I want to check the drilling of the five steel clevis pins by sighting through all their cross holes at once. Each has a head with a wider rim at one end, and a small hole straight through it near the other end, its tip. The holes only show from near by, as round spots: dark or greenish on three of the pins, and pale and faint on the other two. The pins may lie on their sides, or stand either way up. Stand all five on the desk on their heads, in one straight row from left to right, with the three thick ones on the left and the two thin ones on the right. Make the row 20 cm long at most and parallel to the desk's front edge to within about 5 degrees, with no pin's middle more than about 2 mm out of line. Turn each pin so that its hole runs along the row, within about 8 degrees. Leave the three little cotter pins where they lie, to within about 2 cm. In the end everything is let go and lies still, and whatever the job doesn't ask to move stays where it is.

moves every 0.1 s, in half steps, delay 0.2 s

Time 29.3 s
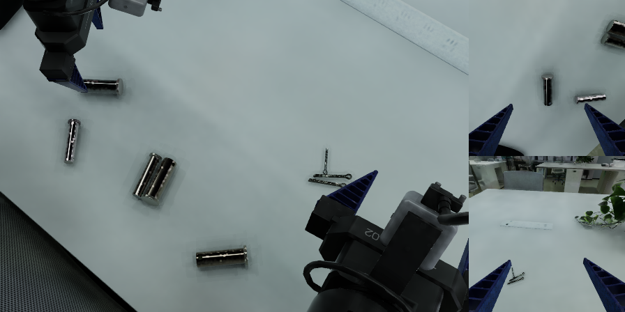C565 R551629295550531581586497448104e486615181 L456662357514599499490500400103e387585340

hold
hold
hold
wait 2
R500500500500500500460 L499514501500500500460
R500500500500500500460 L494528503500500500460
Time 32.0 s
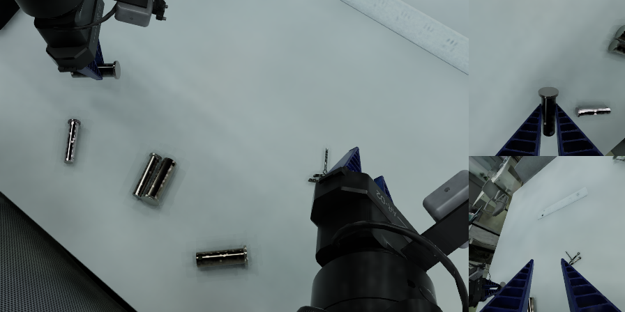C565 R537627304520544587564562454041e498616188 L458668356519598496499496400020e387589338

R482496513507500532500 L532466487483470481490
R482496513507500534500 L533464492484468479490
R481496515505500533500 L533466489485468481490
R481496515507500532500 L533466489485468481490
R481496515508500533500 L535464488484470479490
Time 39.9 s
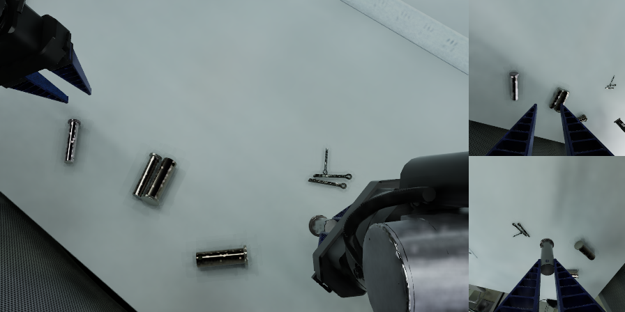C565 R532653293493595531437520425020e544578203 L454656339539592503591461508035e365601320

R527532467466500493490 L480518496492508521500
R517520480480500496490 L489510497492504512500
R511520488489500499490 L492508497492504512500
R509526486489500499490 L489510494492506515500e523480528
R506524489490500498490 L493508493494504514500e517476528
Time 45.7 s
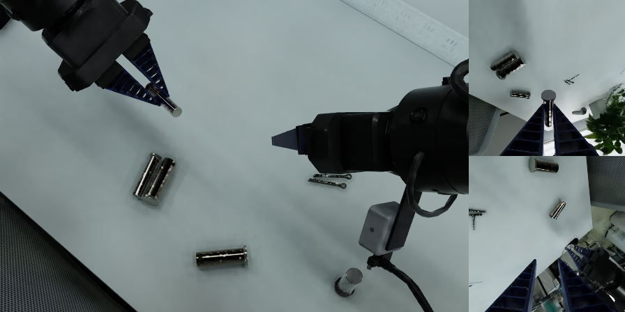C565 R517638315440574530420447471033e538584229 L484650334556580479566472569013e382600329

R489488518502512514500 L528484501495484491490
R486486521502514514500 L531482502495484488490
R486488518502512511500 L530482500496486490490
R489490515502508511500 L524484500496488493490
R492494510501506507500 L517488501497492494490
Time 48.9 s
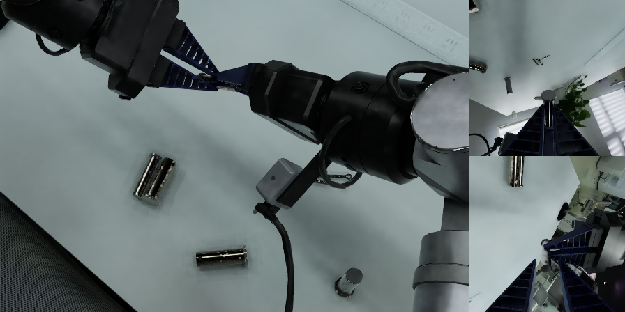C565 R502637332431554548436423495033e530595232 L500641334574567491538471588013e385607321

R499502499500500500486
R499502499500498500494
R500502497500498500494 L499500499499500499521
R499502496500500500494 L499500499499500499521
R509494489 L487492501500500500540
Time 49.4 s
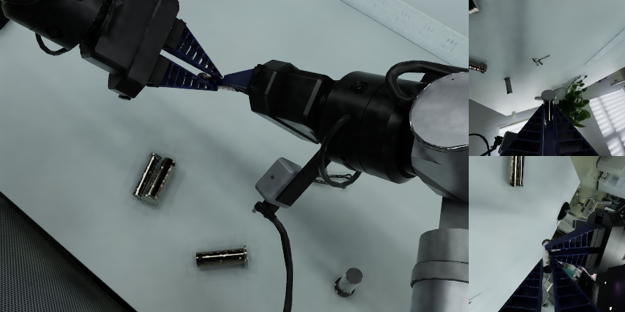C565 R502637332431554548436423495014e530595232 L500641334574567491538470588015e385607321

R523488484499498499490 L476482500499500501540
R537486469499492493490 L467480500500498506539
R547486460501486486490 L463482495501498510520
R549498453500480479490 L472498493503500516507
R544508453500476473490 L482512492503498519500
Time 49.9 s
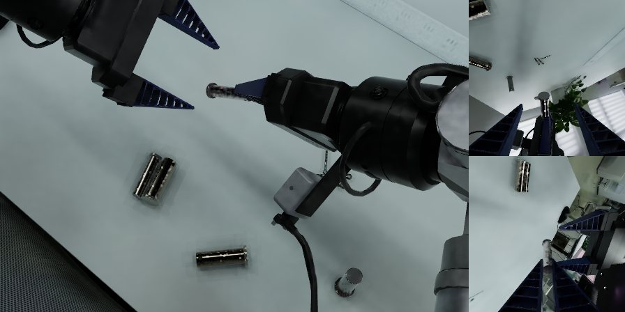C565 R507636327431557544434425493014e533592231 L495638334572568491537472588078e382606322

R542516451497474470490 L489518488503498521500
R539516451497474470490 L491522487504498523500
R541514453499474472490 L494520487503498521500
R539516451499472472490 L494522484503500521500
R539516451497472470490 L491522487503500521500
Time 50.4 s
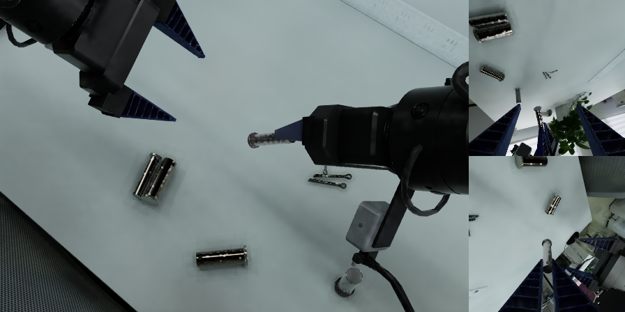C565 R518639314439574529421444477014e538585230 L491641331559581495539477589081e386603326

R541514450497472470490 L491522487502498523500
R541514450499472472490 L492522488503498524500
R539516451499472472490 L494522487504498523500
R538516450499472472490 L492522488503498521500
R538514450499474472490 L491524487502498523500
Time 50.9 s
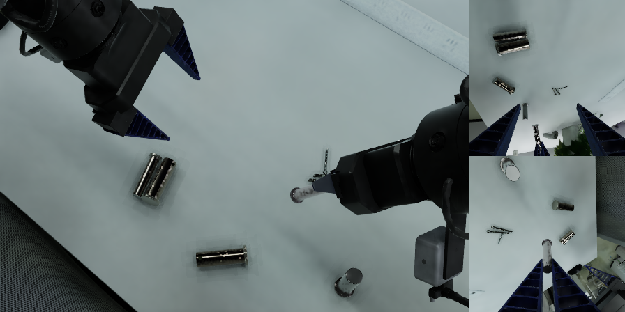C565 R528643302454587515417463458014e541580227 L489646328543590497542484589081e394602328

R540516448497474470490 L489524488502498523500
R540518448496472471490 L491522487503498521500
R537518448497472473490 L491522490504496523500e539476513
R538516447499472472490 L491524487503498524500e540470515
R535522452497474473490 L488524487503500524500
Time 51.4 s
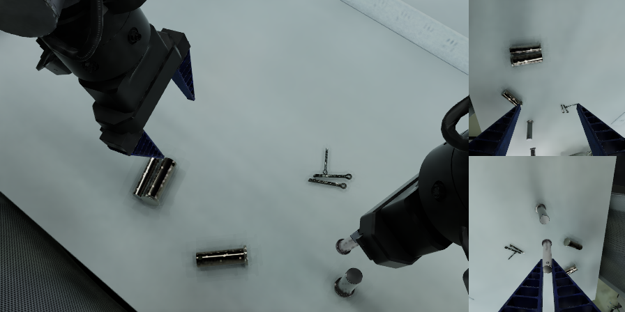C565 R539647288479598504424486437014e544577220 L487652325522597500541491591081e406600329

R532530458497476476490 L488524484502498523500
R520544468499482484490 L489524485502498523500
R512552478499490490490 L489522491502498523500e541470506
R505536488499496496490 L493512495502498514500e525464515
R499530496 L494508500504498513500
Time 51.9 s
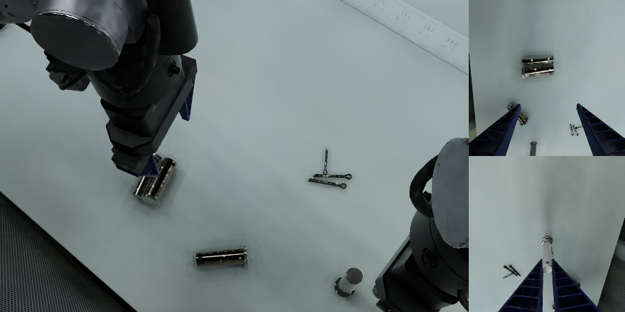C565 R547654279498600501436499423014e545576212 L484657321504600502541497591081e416596329

R500534500 L492510494501498516500
R499534499 L492510491499500514500
R501528499 L493508495499500514500e530468503
R501522499 L495508494501498516500e532462506
R500520497 L496506504504498513500
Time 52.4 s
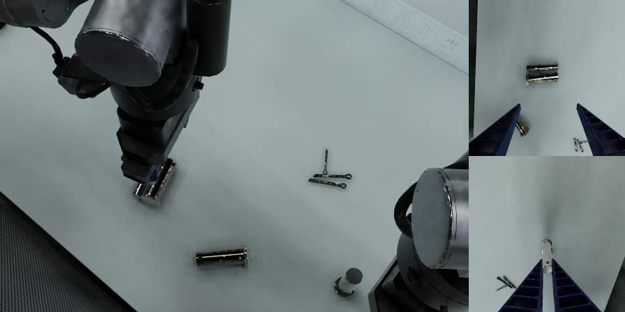C565 R547663278500600500437500422014e544580212 L483660320491600504539500592081e423591329

R499516499 L494506497501500510500
R499514499 L493506495501500510500
R500512500 L495506494501498513500e529474496
R501512499 L495506494499498514500e533468495
R501510499 L498502504501500507500
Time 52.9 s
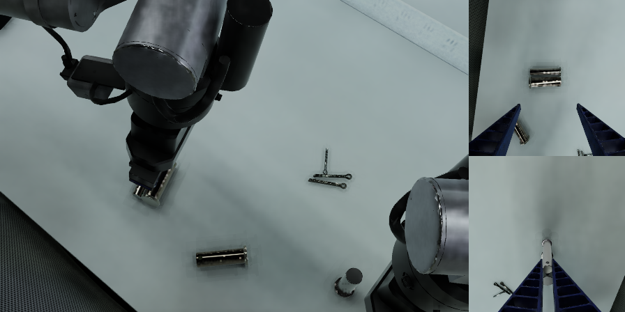C565 R548667278500600500437500422014e543582212 L482661319479598504538504593081e431585328

R499508499 L497504500500500506500
R500506500 L496504496500500506500
R500504500 L496502496e511484498
L496502498e506484503
L497502506
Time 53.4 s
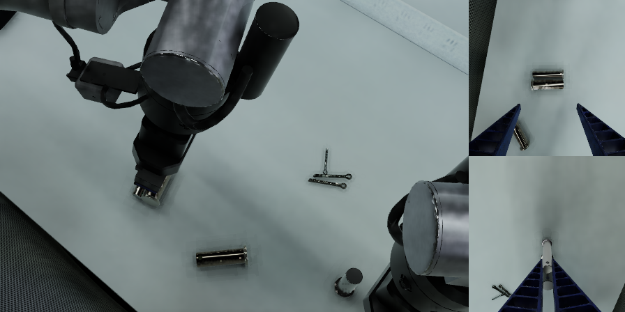C565 R548669278500600500437500422014e543582213 L482662318473596505537506593081e436581326

hold
hold
hold
hold
hold
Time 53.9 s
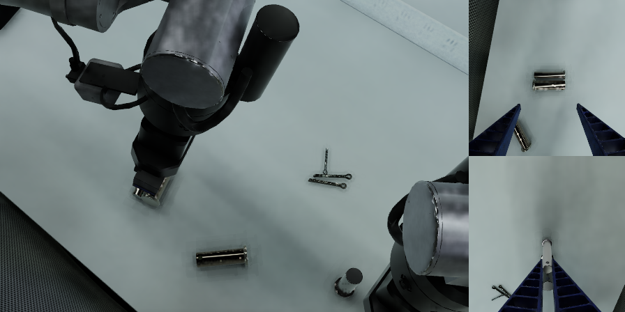C565 R548669278500600500437500422014e542582213 L482662319473596505537506593081e436580327

hold
hold
hold
hold
R500502500499498499490 L499512499
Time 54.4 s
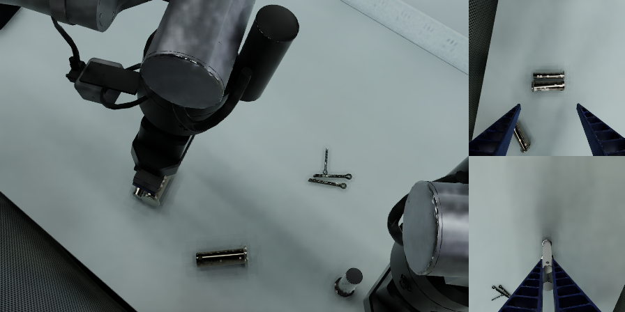C565 R548669278500600500437500422014e542583213 L482662319473596505537506593081e436580327

R500504500499494499490 L496524498
R499504501499494499490 L492550497
R499506501499494499490 L489566499
L489544499e503510492
L493538501e506506492
L494546503
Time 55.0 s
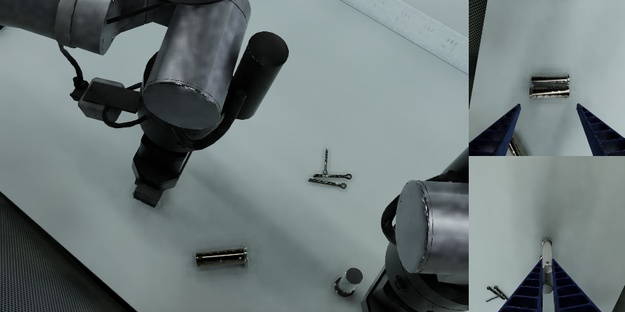C565 R547671277501600499441500419014e542583214 L480672318473596504537506593081e436584325

R501500501500500500514 L492542500
R501500501500500500514 L494526503
R500500500500500500511 L499512501501502501475
L499506501501502501475
R500482500500500500513 L501502501500500500486
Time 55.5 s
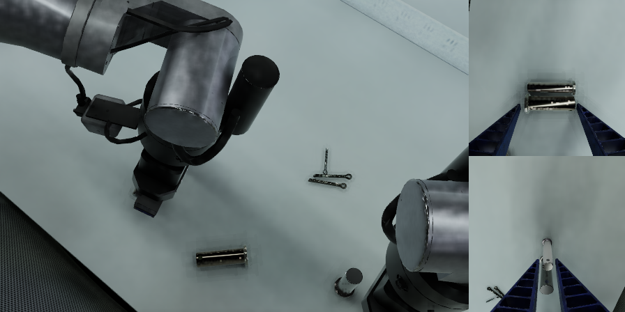C565 R547671278501600499441500419026e542583214 L479680318472596504537507593076e436586323

R500466500500500500513 L500502503500500500491
R498446504504498502507 L499488501500500500491
R493436507504494504500 L499474499500502500491
R488448511507490507500 L504448499503504497490
R481464517512486511500 L509430495502508496490
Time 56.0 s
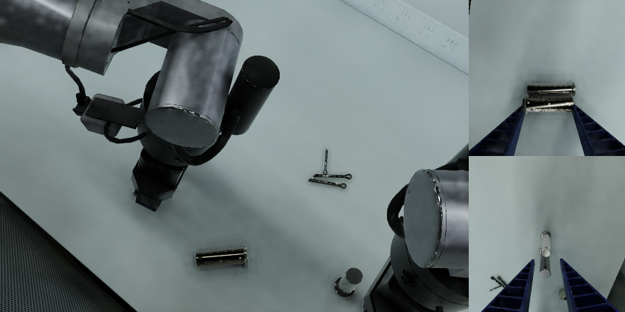C565 R547665278500600500442500419038e543580213 L479680318472596504537507593066e436586323

R490484509508492506500 L507454496499506496490
R488486508508492506500 L510470493502514490490
R479482513509486510500 L513468491504524486490
R477480516512484513500 L520468490508532482490
R476480519512484513500 L522476491510534481490e485476522
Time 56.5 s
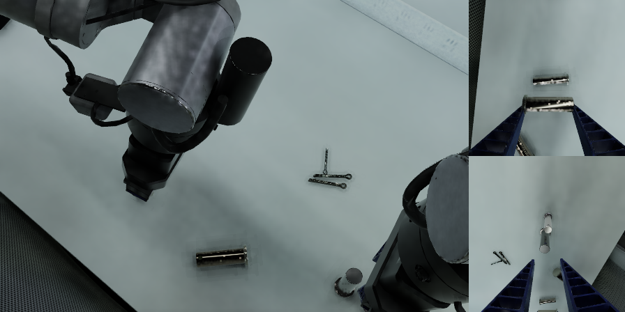C565 R542656281491599508451502413038e545577210 L480668317477597508545503589066e433580329

R477480516512484513500 L522480488508536479490e483478520
R476480519514484512500 L520478493508536479490
R475482517514486512500 L519478488508536479490
R475482517512484513500 L522476488508534479490
R475480517512484513500 L522476488508534479490
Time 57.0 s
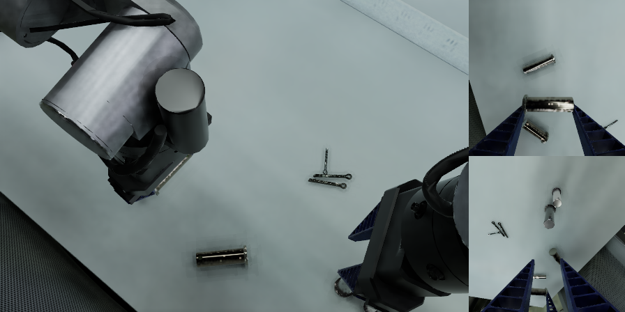C565 R535650286478596517466508406038e545578210 L485662315499598519569487571066e428576334

R475480517512484513500 L520476490510536481490
R475480517512484513500e492516510 L519478488510536481490
R475480517512484513500e492518512 L522478488508534479490
R474480518513486515500 L519478488507534481490
R475480517512486513500 L518478487507536481490
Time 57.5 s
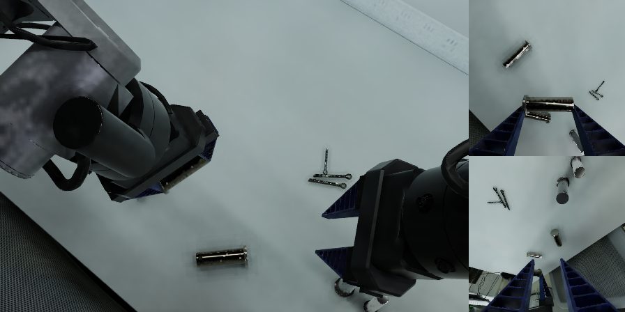C565 R528645291463590523480516403038e544580212 L490656312523595522584469545066e423573338

R475480517512484513500 L519478488508534479490
R475478520512482513500 L518478487508534479490e467506511
R475480517512484513500 L518478487507534481490e464506511
R475478517512484513500 L519478485507534481490
R475478517512484513500 L522476488508534479490
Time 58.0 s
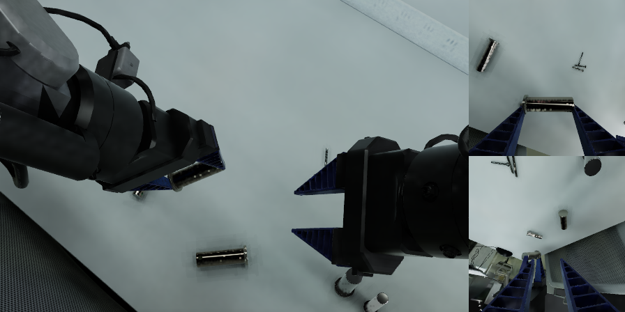C565 R520640295448582526493526404038e542583216 L495651309546587517586451515066e415571342

R475478520512484513500 L518478487507534481490
R476480519512484513500 L519478488507532481490
R478478517512486513500 L519480488508532479490
R482484513509490510500 L513484491508524485490
R487488509507492507500 L507488493505518490490
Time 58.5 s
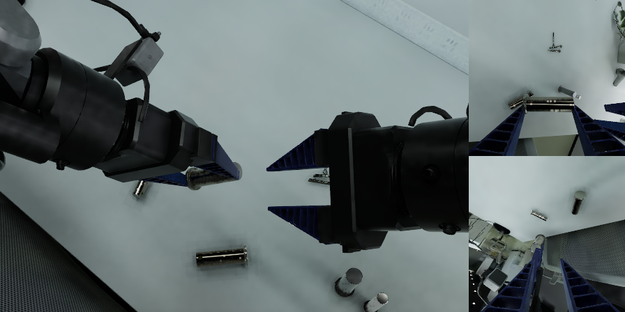C565 R513635300435572525504536407038e540584223 L500645305565576505576437485066e407570345

R494492505503494503500 L507490496502510493490
R498496504 L506494503e492506500
L504496502
Re506490495 L504496502
Re506490495 L504496502
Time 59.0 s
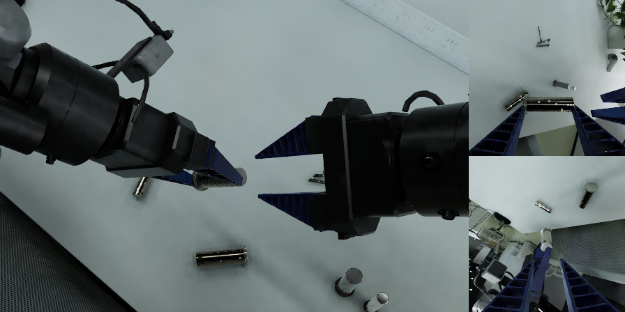C565 R511632301431568524507540409038e539584227 L501644304569572500570433476066e404569345

R504502496 L504496502
R501500499 L503496500
hold
hold
hold
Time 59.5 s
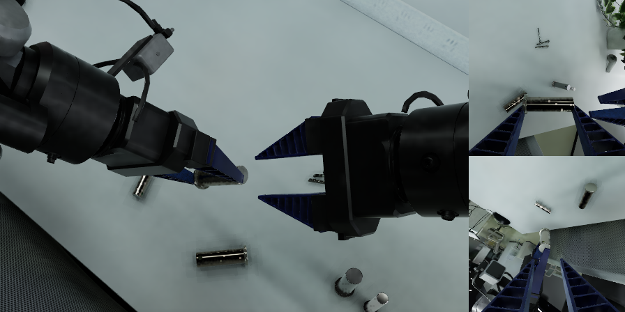C565 R511633301431568524508540409038e540583227 L501644304570572500570432476066e404570345

hold
hold
R499500501506496500500
R497502503508492500500
R494506505513484499500
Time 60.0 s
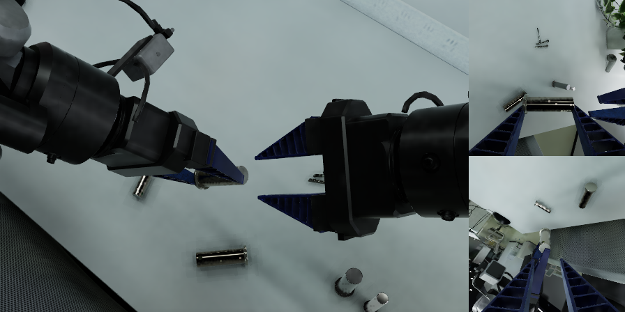C565 R511633301431568524508541409038e540583227 L502643304570572500570432476066e404570345

R493508507519476497500
R491512508523472496500
R491512508523470496500
R488512508521472497500
R488512508521474497500
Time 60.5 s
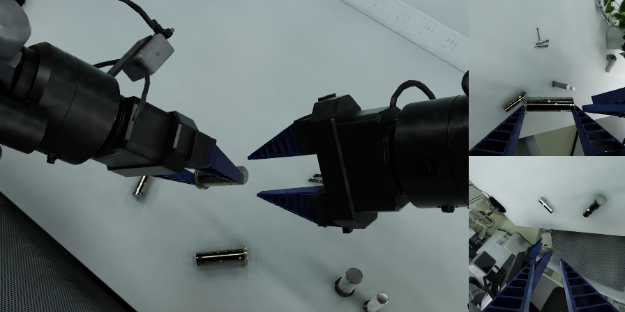C565 R510635303428566522527555421038e538583232 L502643304570572500569432476066e404570345

R483518508514480498500e493492522
R477522510509488498500e495494518
R480526507503494497500
R478520506
R486514502
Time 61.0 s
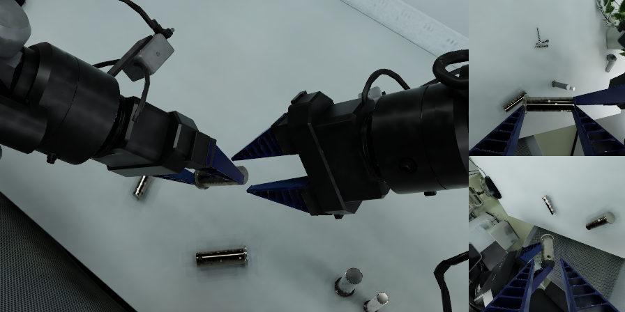C565 R506639305426565518541565436038e536583238 L502643304570572500569432476066e404570345

R493508498
R496504498500500500471
R497502500500500500471
R499502499499500501484
R499500501499500501490
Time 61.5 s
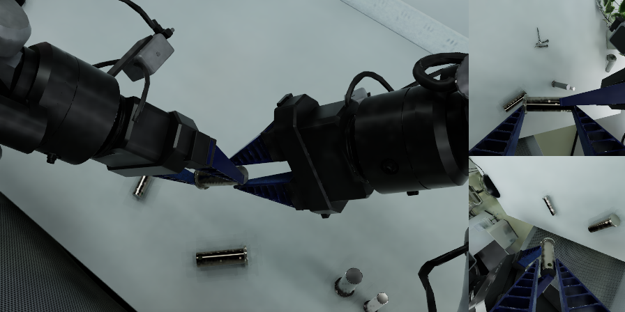C565 R503641306426565518542565437023e535584238 L502643304570572500569432476066e404570345

R499500501500500500490 L500500500500500500517
R499500501500500500490 L500500500500500500517
R504506499 L487488501500500500512
R510510499e501490507 L476476500
R517516498497504497490e506490503 L460470506501500504460
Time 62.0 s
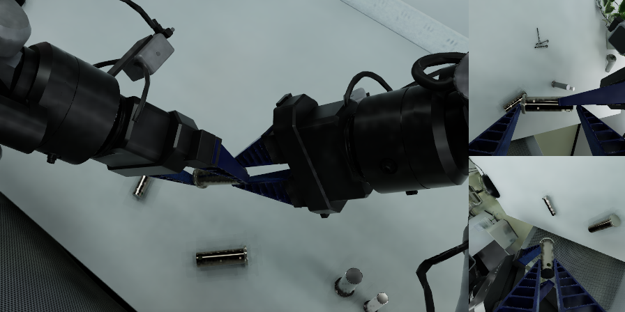C565 R504641306426565518542565437020e535584238 L501643304570571500569432476081e403569345

R529522496495510494490 L450472507501500507460
R529522490488518492490 L454496515504500510465
R526520487482526489490 L462520518504500513484
R523516484482528486490 L466536522505498514494
R521516484482528486490 L469542525506498516500
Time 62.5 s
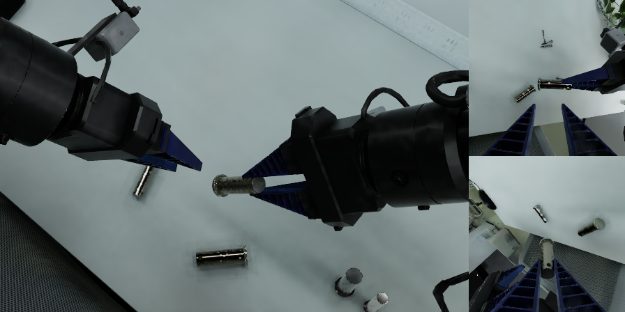C565 R509646305431569521537558428020e537583236 L492638306567574501572436473037e397562347

R521516484482528486490 L467544527506500519500
R521514484482530486490 L470544527505500517500
R522514483482530486490 L472542525505498517500e501510499
R522516483482528486490 L471542521505498517500e504514499
R522516483481528485490 L475536520505498517500
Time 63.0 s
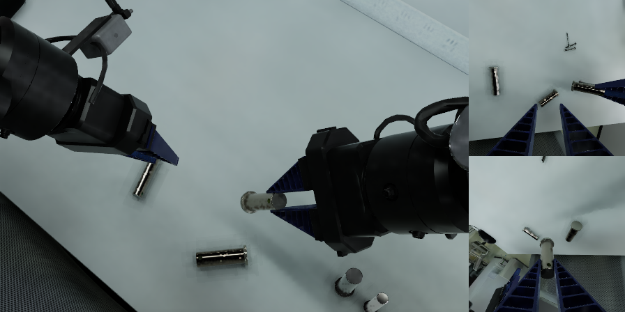C565 R516650301448581525519540410020e542581224 L485648312557582505579447470034e398561347

R521514484481530485490 L475534517505498517500
R522512486482528486490 L482526516506498516500
R523512487482528486490 L482522513505500517500
R523514487481530485490 L484518512506500516500
R522512486482530484490 L485520513508498517500
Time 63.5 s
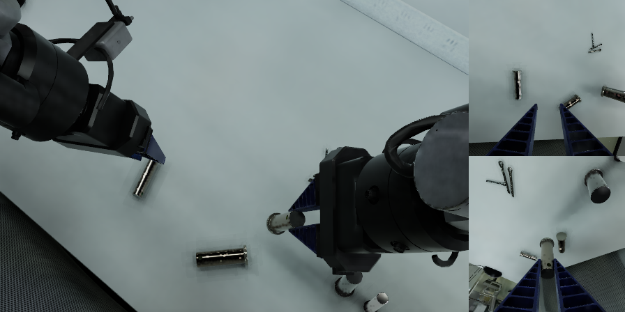C565 R522654296466591522496522402020e544577219 L480655317545589510586460467034e401563347

R523512487484528485490 L484520509505498517500
R523512487482528486490 L485518513506498516500
R523514484479528486490 L484516512508500517500
R521514487482528486490 L485514508505500517500
R518520490486522488490e494514514 L490512507505498517500
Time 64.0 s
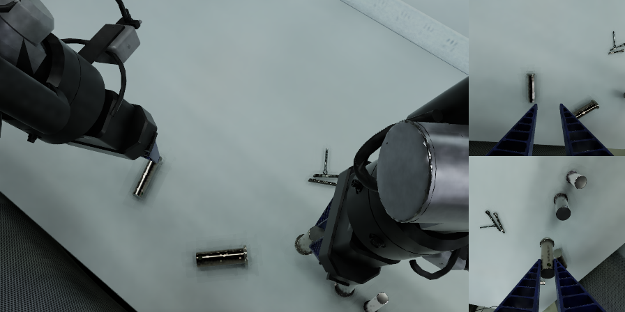C565 R529658292484598512469506405020e545575219 L477659319532593515590475465034e408562346

R512526492490514492490e491520514 L491510508506498516500
R503518497494508497490 L494506505504500510500
R503516500 L491506505504500510500
R501518501 L488506505504498510500
R501518501 L491506502504498510500e512508495
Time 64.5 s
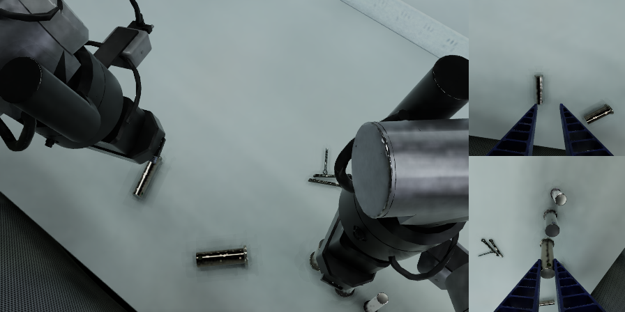C565 R532663290492600504456500410020e544577222 L476661320522596519592486464034e415562344

R500514500500502500490 L491506502502498509500
R499512501 L494506500501498507500
R500512500 L491506502502498509500
R500512500 L493504504502500509500
R500510500 L493504504502500509500
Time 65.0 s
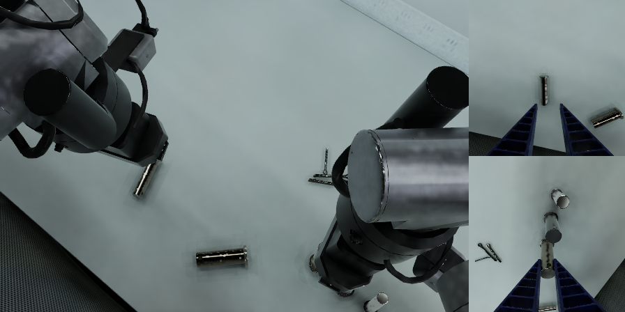C565 R532667290493600504455500411020e543579223 L475662321515596522593494464034e419563342

R499508501 L493504504501498507500
R499508501 L491504502501498507500
R499506501 L491504502
L493502501
L493502501
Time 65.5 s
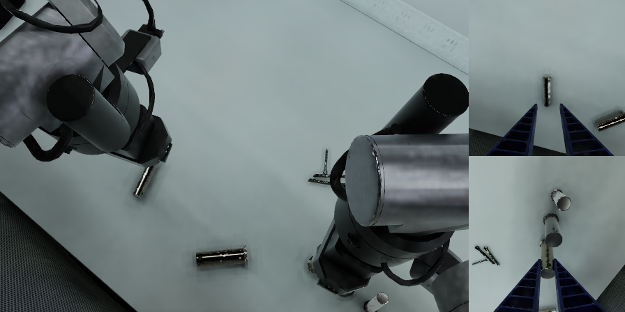C565 R532669290492600504455500411020e542580223 L475663321511596524593499464034e422563341

L493502501
L493502501
L496502501
hold
hold
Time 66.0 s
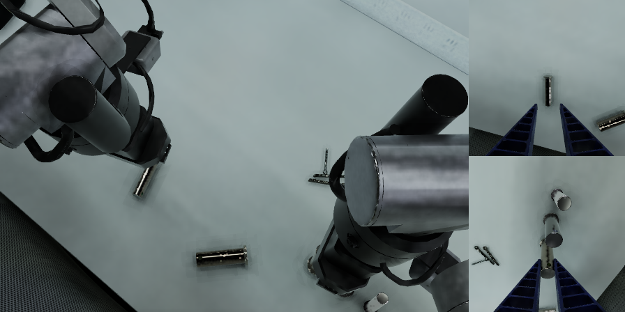C565 R532669290493600504455500411020e542580223 L474663322510597524593499464034e422563341

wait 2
R500502500 L501512501
R503504500 L503526503
R503506500499498501490 L504550504
R500508500 L507566507
L501544504
L501536504
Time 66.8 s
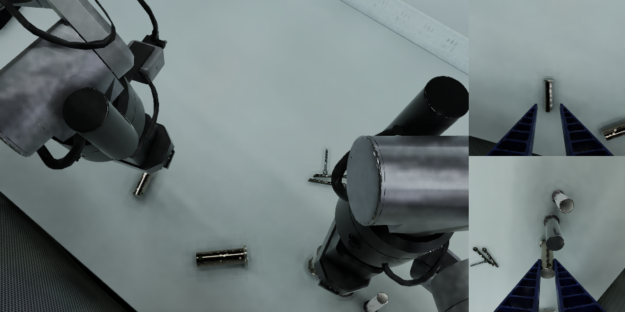C565 R533670290492600504456500410020e542580224 L474670322509597524593500464034e423567340

L507546507
R501500501501500499514 L503542506e495538491
R501500501500500500514 L503526506e492530494
R500500497500500500510 L504510502500500500473
L506502500501502499473
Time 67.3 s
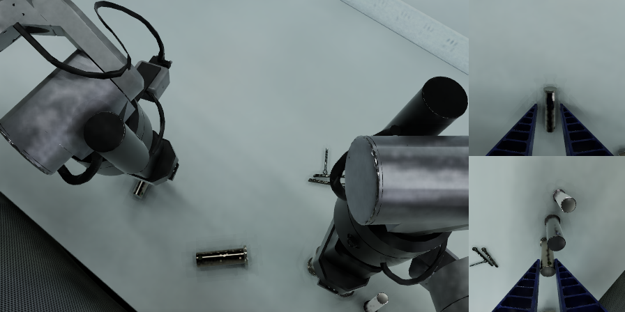C565 R532671290492600504456500410027e542580224 L474681324508597524593501464034e423575338

R500482500 L504500499500500497485
R503466500 L504500499500500497493
R500446508501504504500 L503486500500500500493
R497436511501508507500 L504472502500502500493
R498446518502514511500 L508448500497496497490
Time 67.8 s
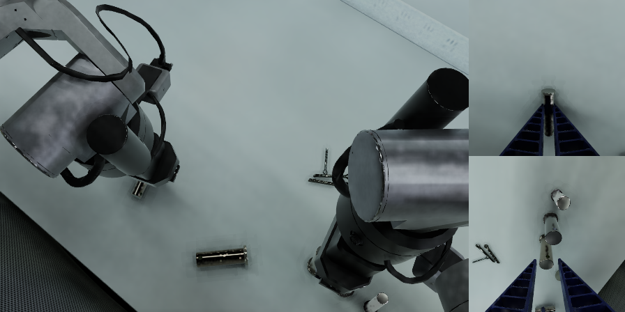C565 R532666290491600503455499411033e543579223 L474681323508597524593501464014e423575338

R495462524501518516500 L510432499496492496490
R499482514501512510500 L510454499499496496490
R496486517502514511500 L517470501495488491490e484496509
R492482521500520518500 L522468504489476488490e477498510
R490478525499524520500 L529466506485468484490
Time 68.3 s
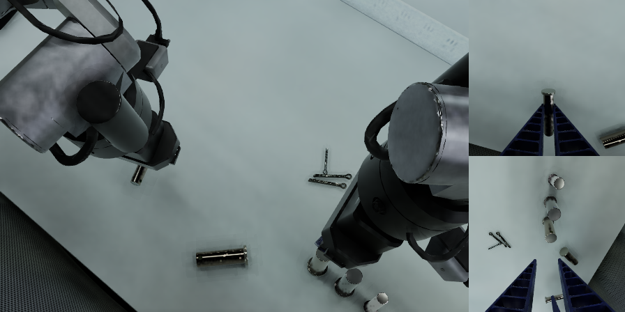C565 R531656294482598506445495416033e544575224 L476670324510597523595498468014e421570340

R492478526500524518500 L534474502482468484490
R493478528502524520500 L534478502484468485490
R492478526500524521500 L535476506485466484490
R490478525500524521500 L534476505484466482490
R492478526502524520500 L532476506482466484490
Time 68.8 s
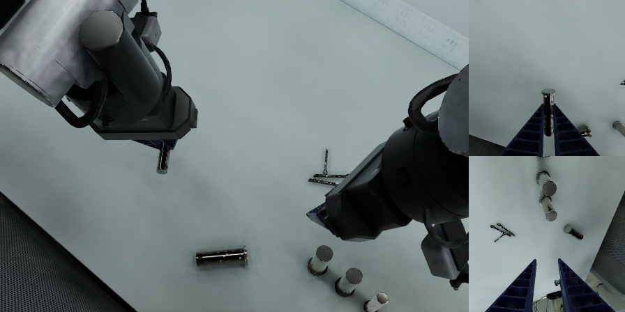C565 R528651300466593512431483430033e543576226 L484663325518597514598483497014e416569342

R492480526500524518500 L532478506484466485490
R492480526499524520500 L534476507485466484490
R492478526500522521500 L534476505484466482490
R492478526500524521500e493518501 L534476505484468482490
R490480525500524521500e492518497 L535476506485468484490
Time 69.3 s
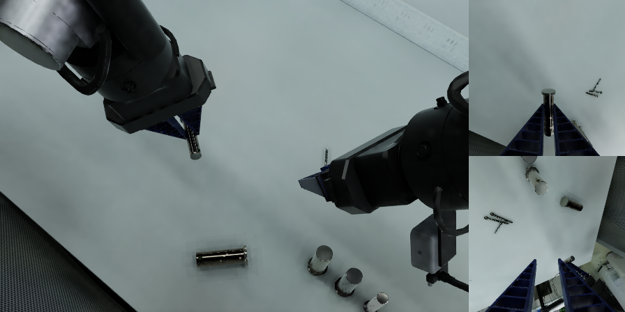C565 R526645307453586521421470446033e542578228 L492657326528596507591471530014e412570343

R490480525502522520500 L535476509485468484490
R493478525502524520500 L536474510487468482490e486522496
R490478525500524521500 L535476512487466482490e486524496
R490480525500524521500 L534476505485466484490
R490478528502524520500 L535474503485468484490
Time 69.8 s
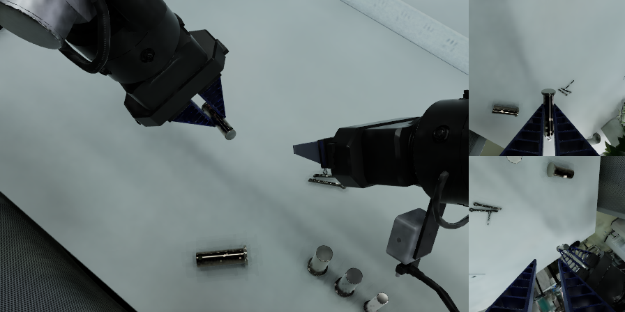C565 R524639313443576532419454464033e541581227 L500652328540591505572465560014e408573343

R490478525502522520500 L537474505485470481490
R490478525502522520500 L537474505485470481490
R492482521501518516500 L530480503488474487490
R492486515501514513500 L525482501491480490490
R495490510501508507500 L514488504496488493490
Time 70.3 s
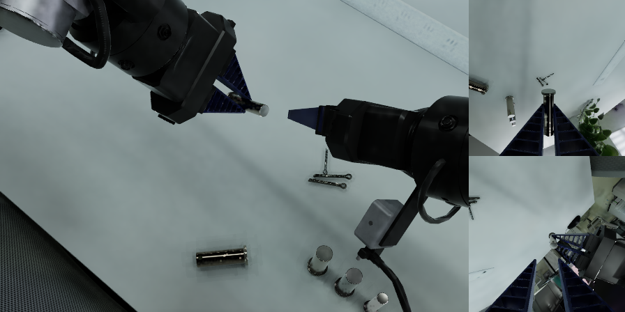C565 R522634319439565545422441480033e540583224 L508646330550586506547467582014e407577342

R496496504501504504500 L507494505499494496490
R498496504 L503496500
R500500500 L504496502
L504496502
L503498503
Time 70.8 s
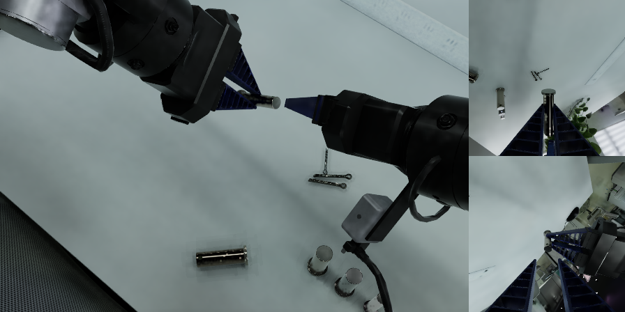C565 R521633322438561549425436485033e540585223 L511644330554584507537469587014e407579342

L501498501
hold
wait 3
R494504505503496497500
R488508511507492493500
R481516517510488491500
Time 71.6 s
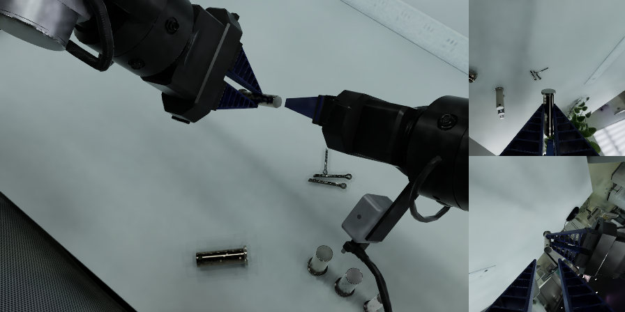C565 R521633322438561549425436485033e540585223 L511644330554584508537468587014e407579342

R476524524510488491500
R475526523506492495500
R476524521503496497500
R484518515
R491512508
